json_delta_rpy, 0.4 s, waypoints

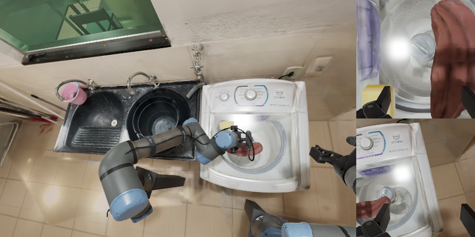R 369 -434 438, 50 2 -87, 0 -100 -2, 87. L 408 -134 82, 24 -13 -96, -95 -22 -21, 88. Camera 192 -156 1120, 23 35 -91, 30 -91 -28

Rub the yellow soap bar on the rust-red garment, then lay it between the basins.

{"left": {"position": {"x": 16.8, "y": 22.9, "z": 1.8}, "rotation": {"roll": -2.3, "pitch": -0.6, "yaw": -0.1}}}
